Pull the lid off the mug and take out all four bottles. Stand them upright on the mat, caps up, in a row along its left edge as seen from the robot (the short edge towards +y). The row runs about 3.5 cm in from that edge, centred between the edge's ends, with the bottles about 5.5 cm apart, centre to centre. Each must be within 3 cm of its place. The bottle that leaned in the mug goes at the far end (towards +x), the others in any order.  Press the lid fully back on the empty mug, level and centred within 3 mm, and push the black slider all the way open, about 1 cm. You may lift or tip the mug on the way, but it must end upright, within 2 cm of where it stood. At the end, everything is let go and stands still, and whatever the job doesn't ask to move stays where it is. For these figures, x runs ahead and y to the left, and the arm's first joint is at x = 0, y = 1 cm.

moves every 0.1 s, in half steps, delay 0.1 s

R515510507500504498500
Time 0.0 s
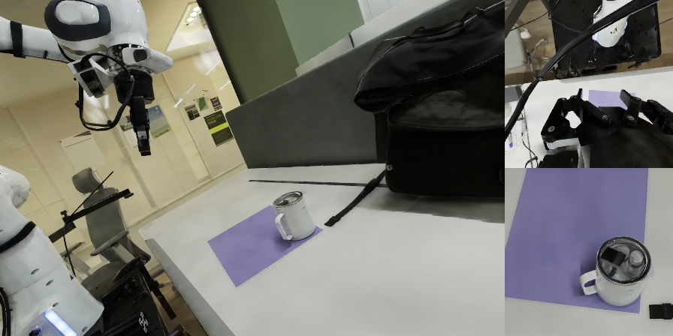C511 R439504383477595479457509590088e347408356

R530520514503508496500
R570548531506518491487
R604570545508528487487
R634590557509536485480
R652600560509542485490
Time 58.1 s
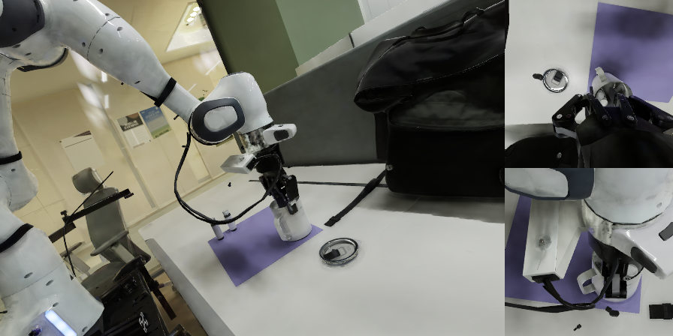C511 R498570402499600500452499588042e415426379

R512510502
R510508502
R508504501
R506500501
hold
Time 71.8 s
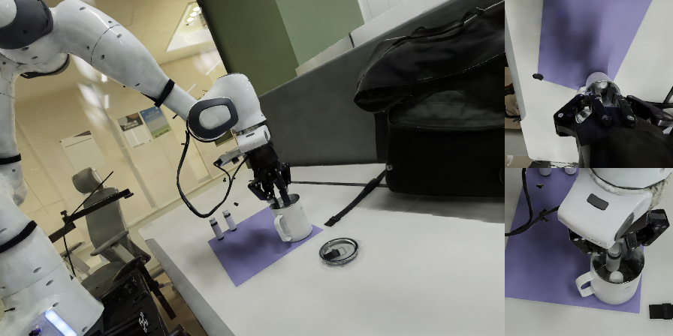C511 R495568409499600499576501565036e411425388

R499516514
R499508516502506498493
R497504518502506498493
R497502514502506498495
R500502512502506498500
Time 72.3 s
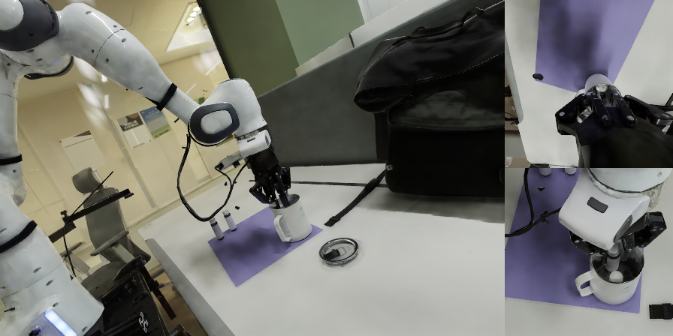C511 R494571411499600499576501565028e412426389

R501502508502506498500
R501502506502506498500
R501502506502506498500
R501502506500506498500
R501502506
R501500504
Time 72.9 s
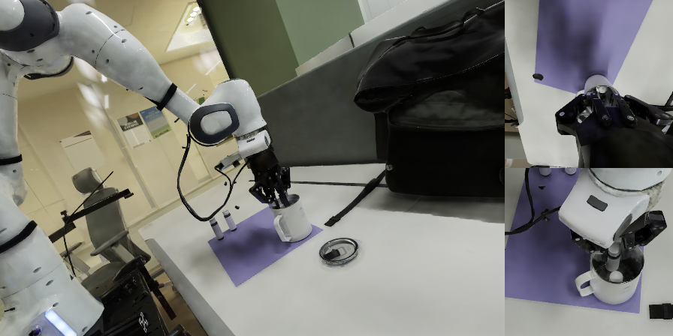C511 R494571412499600500577501564028e412426389

hold
hold
hold
hold
R500500498500500500471
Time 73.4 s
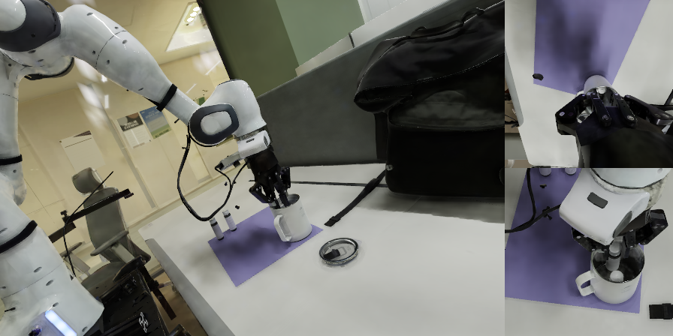C511 R494571412500600500578500563028e411426389

R498500498500500500471
R498500498500500500475
R498500498500500500479
R498500498500500500479
R498500498500500500479
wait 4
R500484498
R503466494
R503428492
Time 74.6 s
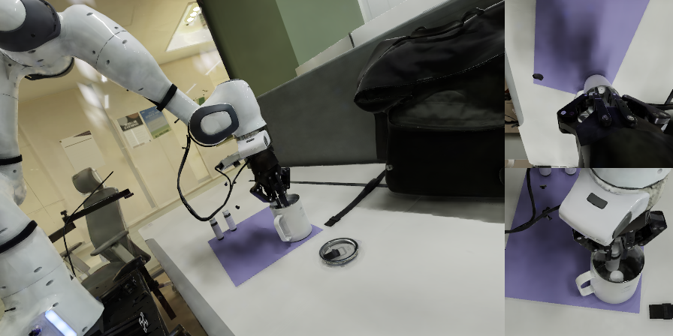C511 R495571412500600500578500562021e411425389

R503390492
R499340494
R495304495
R471326525
R448362553
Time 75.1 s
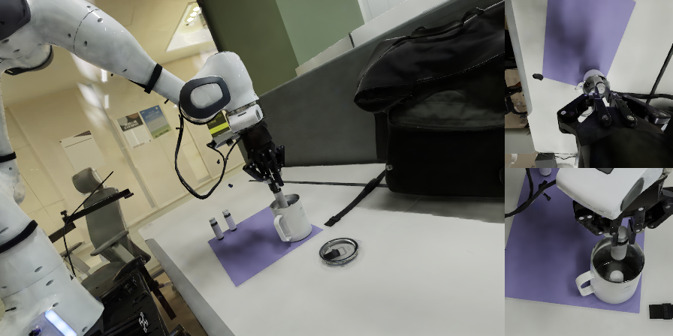C511 R497551411501600501578499562021e403419385

R415428598
R390482626495498503490
R372516643495498505490
R372526645495498503490
R385530638
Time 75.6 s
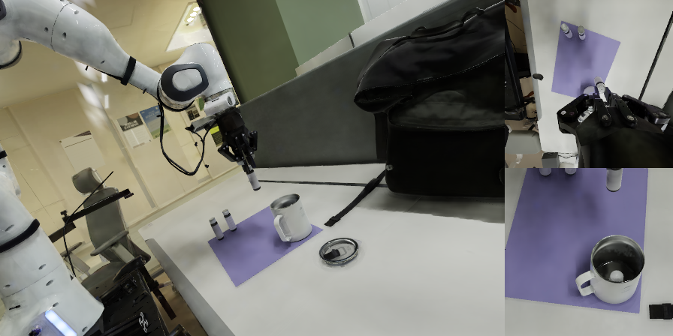C511 R480541433499600501578500562021e392413385

R397534630
R428560597
R453588569
R484618532
R502640511
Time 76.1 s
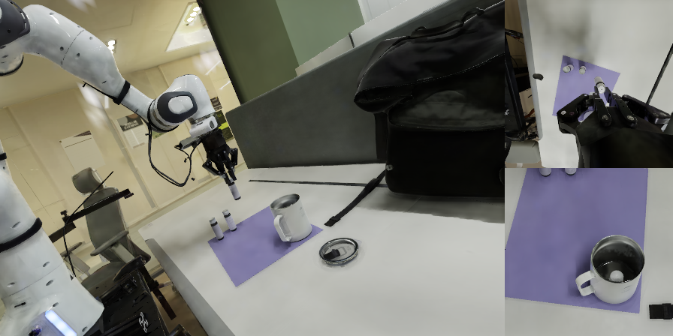C511 R461551456499600501578500563021e390416392

R512620502
R511594504
R510562510
R512538514
R513516519
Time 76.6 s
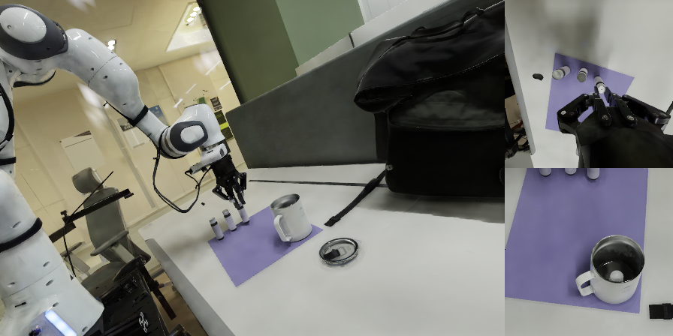C511 R461572454500600499578501563021e398423401

R511504518
R509504518
R509504518
R509504518
R509504518
R508504514
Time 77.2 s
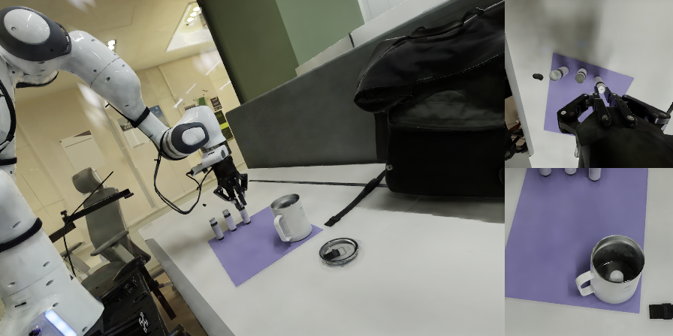C511 R461573455500600500578500563021e399424402

R506504509
R503504505
R502504502
R500504500
R498504498
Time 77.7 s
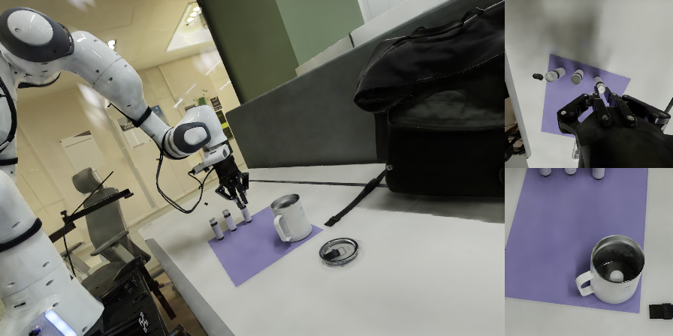C511 R462573456500600501578499563021e400425402

R498504498
R498504498
R498504498498500500515
R498502498500500500515
R498486498500500500515
R500466500500500500507
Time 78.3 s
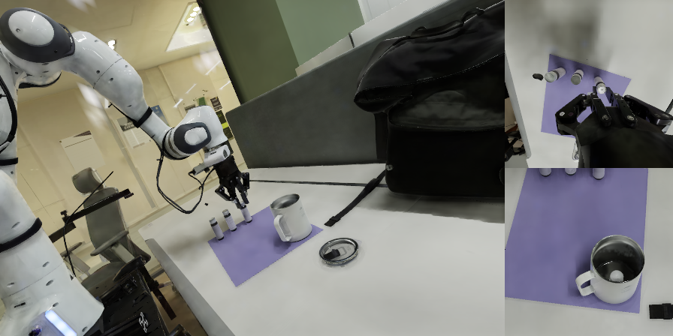C511 R462573456500600500578500563032e400425402

R505420495
R506380489
R528380448500504500500
R549394407498510500500
R573428367498512500500
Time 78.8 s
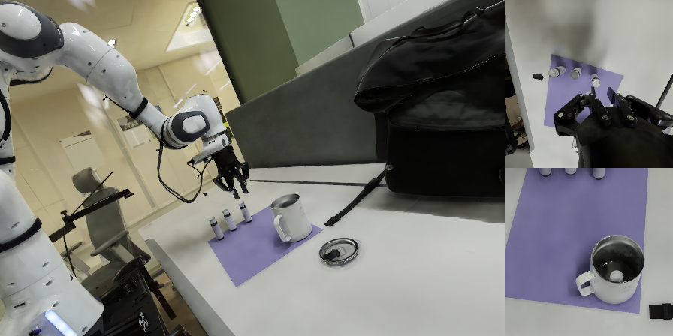C511 R466563456500600501579499561035e398422399

R582460342498514500500
R583480334498514502500
R578486337498512502500
R579486346500512502500
R581488354502512502500
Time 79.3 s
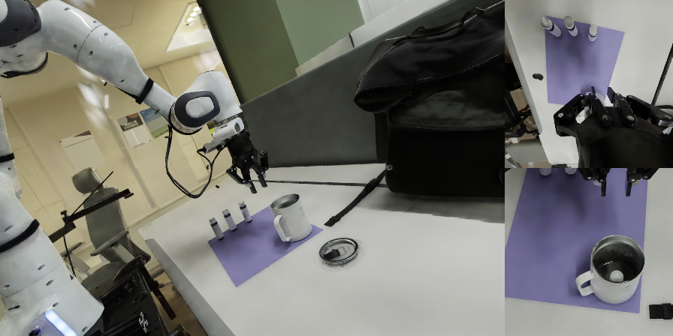C511 R485558428501600499586500551035e401419390

R576500374502510502500
R571512391500510502500
R547524433
R526532468
R509522494
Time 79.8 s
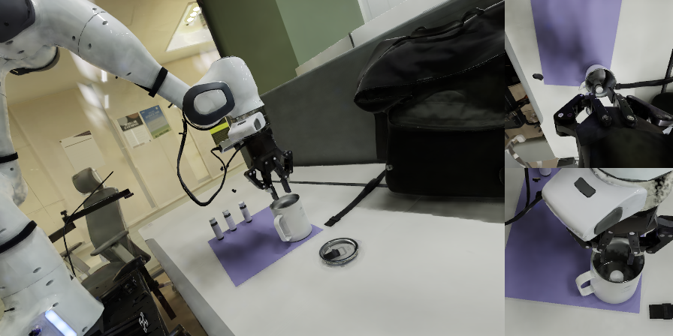C511 R498560405500600499590500543035e407421385

R506508503
R505494505
R505488505503494496500
R503486505503494496500
R501486504502496498500
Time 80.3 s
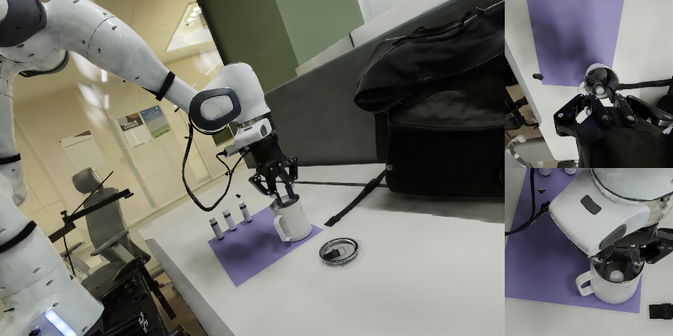C511 R499564405499600499590502543035e410424386

R500486502
R498488500
R496490499
R496492497
R495494495
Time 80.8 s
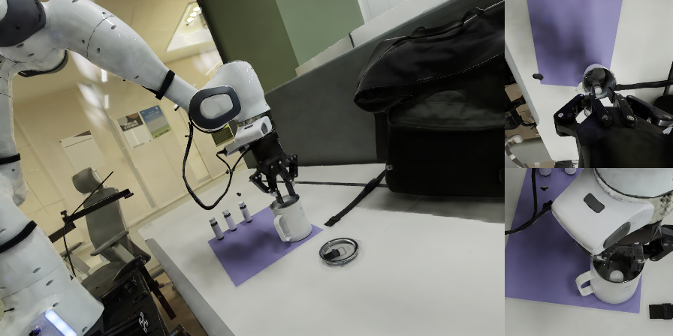C511 R500563405500600500590500544035e410424386

R493498495
R491500496
R491500496
R492500499
R494500499
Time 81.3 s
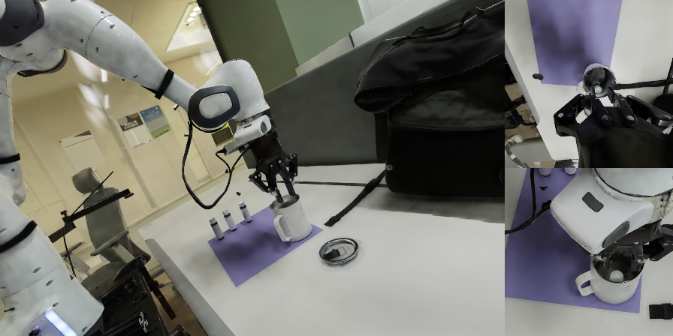C511 R499562405500600500590500544035e410423386

R496500499
hold
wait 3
R500508502500498500500
R500516502500496500500
R500524502
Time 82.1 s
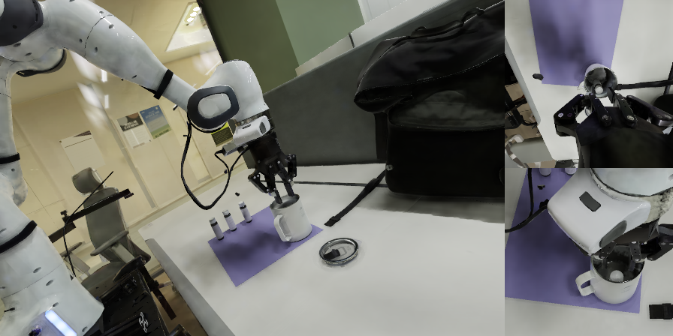C511 R499562405499600500590501544035e409423386

R502532502
R506540503
R509546504
R513546506
R515546507
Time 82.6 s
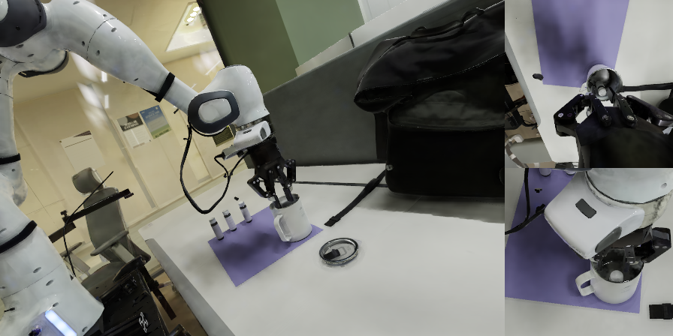C511 R497566404498600499589502545035e410424386

R516538503
R519530497
R521524494501498496493
R524520492501500496493
R524518492501500496495
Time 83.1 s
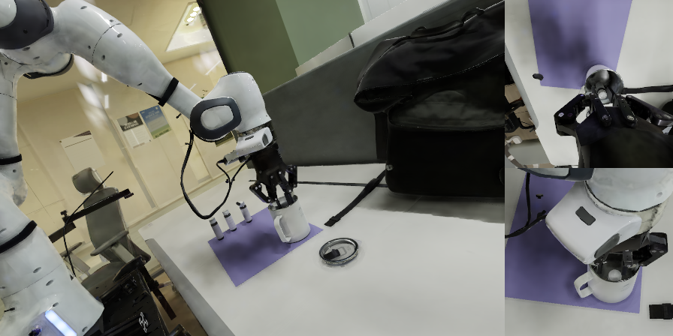C511 R497569404498600499589502546031e412425387

R523516496
R521516498
R520516500
R520516500
R518516501
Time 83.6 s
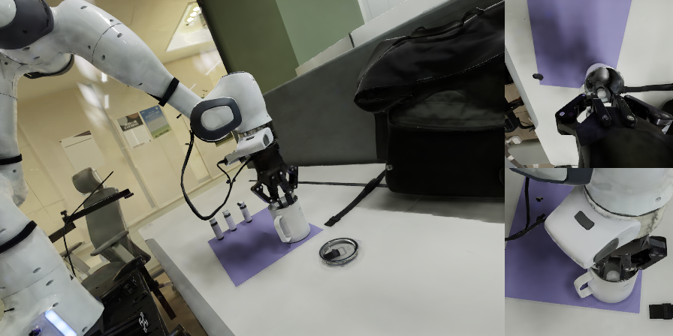C511 R497569403499600499589501546028e412426387

R516512503
R511506504
R507502505
R506498503
R504496503
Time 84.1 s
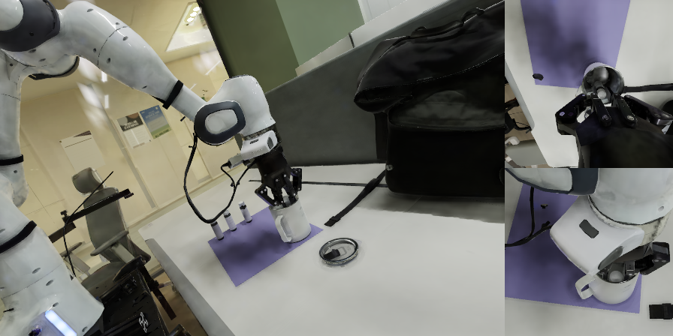C511 R499571403499600499589501546028e414427387

R502496500
hold
hold
hold
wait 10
R496498499500500500472
